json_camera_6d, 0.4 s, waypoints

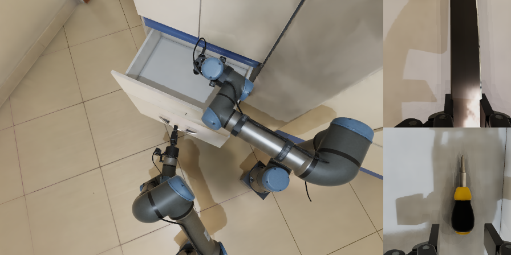R 134 -268 964, 21 -22 95, 36 -89 -28, 42. L -90 3 1129, 13 -96 26, 0 -26 -97, 23. Camera 1269, 0 -26 -97
{"right": {"position": [0.134, -0.268, 0.964], "rotation": [-0.910, -0.400, 0.108, 0.358, -0.891, -0.280], "gripper": 0.042}, "left": {"position": [-0.090, 0.003, 1.129], "rotation": [-0.991, -0.131, 0.034, 0.001, -0.259, -0.966], "gripper": 0.023}}

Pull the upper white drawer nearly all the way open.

{"right": {"position": [0.189, -0.175, 0.868], "rotation": [-0.800, -0.578, -0.159, 0.594, -0.800, -0.083], "gripper": 0.042}, "left": {"position": [-0.090, 0.003, 1.129], "rotation": [-0.991, -0.131, 0.033, 0.002, -0.260, -0.966], "gripper": 0.000}}
